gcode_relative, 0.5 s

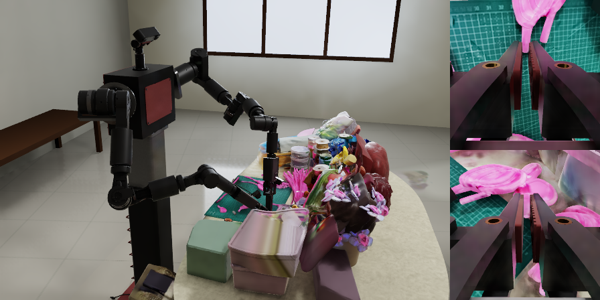R 584 -140 29, 63 45 -64, 65 -75 11, 5. L 546 -61 21, 6 -29 -95, -8 -95 29, 6. Camera 939 -1677 888, -32 88 -34, 94 34 0

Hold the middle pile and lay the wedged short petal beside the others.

T1 G91 G1 X-0.2 Y0.3 Z0.3 A0.1 B0.1 C0.0 S0.0
T2 G91 G1 X-7.6 Y7.5 Z3.4 A0.1 B-0.1 C0.3 S0.0
